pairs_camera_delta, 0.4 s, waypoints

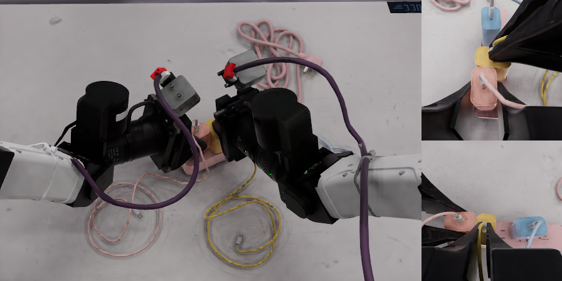R 14 -28 824, -50 -47 72, 85 -42 32, 5. L -26 -4 847, 80 -23 56, 54 69 -49, 27. Camera 760, 1 -56 -83

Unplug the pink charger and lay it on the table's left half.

R: position x=+8 y=+21 z=+17 rotation rx=-3.8 ry=+3.0 rz=-1.8 grip=-5 | L: position x=+2 y=-20 z=-29 rotation rx=+3.1 ry=+1.9 rz=-0.2 grip=-27
